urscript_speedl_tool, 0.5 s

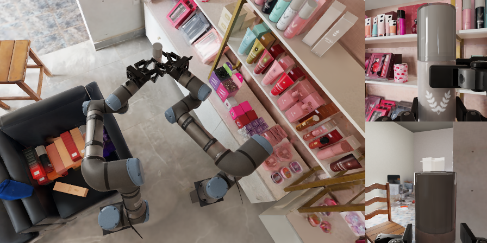R -16 905 728, -77 -1 64, 64 0 77, 63. L -19 949 721, 63 -9 77, 77 0 -64, 48. Camera 1520, 11 92 39, 99 -12 0

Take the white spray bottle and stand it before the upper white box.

speedl(in_tool([0.001, -0.002, -0.001, 0.00, 0.00, 0.00]), a=5) # right
rq_move(237) # right
speedl(in_tool([0.000, -0.001, 0.000, 0.00, 0.00, 0.00]), a=5) # left
rq_move(230) # left
